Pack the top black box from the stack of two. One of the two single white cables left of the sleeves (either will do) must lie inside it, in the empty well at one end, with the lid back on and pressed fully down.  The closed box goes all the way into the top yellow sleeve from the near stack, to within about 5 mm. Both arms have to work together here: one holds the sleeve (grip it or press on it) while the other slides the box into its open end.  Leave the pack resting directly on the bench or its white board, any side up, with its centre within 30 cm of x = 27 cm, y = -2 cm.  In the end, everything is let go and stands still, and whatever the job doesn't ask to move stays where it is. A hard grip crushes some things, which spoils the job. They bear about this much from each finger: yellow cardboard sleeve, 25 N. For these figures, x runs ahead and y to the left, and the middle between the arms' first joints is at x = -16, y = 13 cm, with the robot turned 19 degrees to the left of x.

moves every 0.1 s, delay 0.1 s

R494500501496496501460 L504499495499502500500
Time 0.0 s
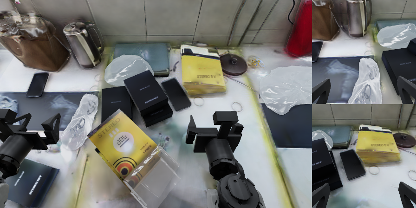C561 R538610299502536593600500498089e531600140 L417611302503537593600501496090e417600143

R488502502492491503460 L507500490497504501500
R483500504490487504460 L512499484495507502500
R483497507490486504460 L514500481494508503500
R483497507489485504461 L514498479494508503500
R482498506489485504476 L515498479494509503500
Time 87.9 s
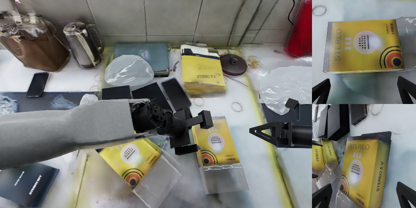C561 R582632295427560534568571521086e633527196 L534632292568573504504501400090e394576260

R498502499 L498504498
R499501499 L498503498
L499502499
L499502499
hold
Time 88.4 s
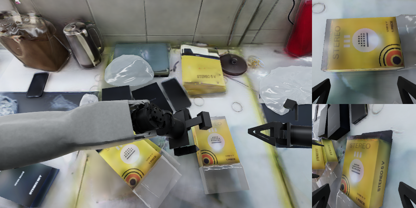C561 R581632295427560533567571520089e633527196 L534633291567574503504500400090e394576260

hold
hold
hold
hold
hold
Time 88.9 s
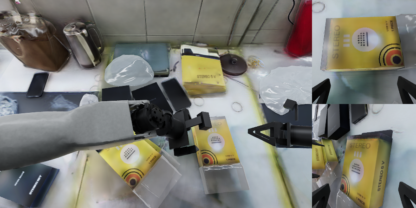C561 R581632295427560533567571520089e633527196 L533634291567574503504500400090e393577259

hold
hold
hold
hold
hold
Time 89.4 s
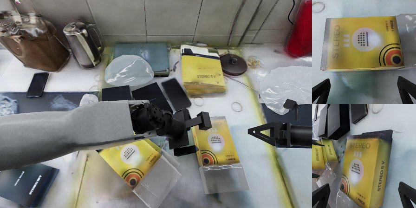C561 R581632295427560533567571520089e633527196 L533634291567574503504500400090e393576259

hold
hold
hold
hold
hold
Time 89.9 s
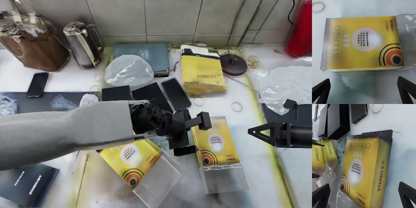C561 R581632295427560533567571520089e633527196 L533634291567574503504500400090e393576259

done
